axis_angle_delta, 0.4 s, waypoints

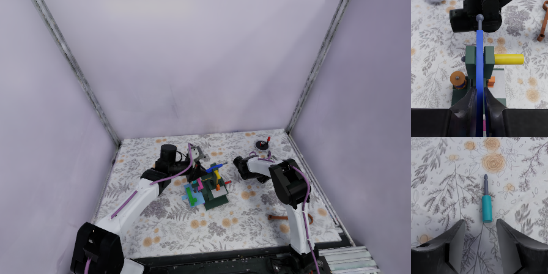R 409 -320 35, 27 -90 -35, -96 -28 -3, 40. L 332 30 228, 25 -91 -33, -96 -27 2, 8. Camera -95 53 879, 70 -5 -72, -9 -100 -2

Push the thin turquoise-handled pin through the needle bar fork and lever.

right position: -0.1 -1.4 -1.6; rotation: -0.29 0.92 -0.27 2.3; gripper: 3.9
left position: 0.0 0.0 0.1; rotation: 0.36 -0.87 -0.35 0.8; gripper: 0.0
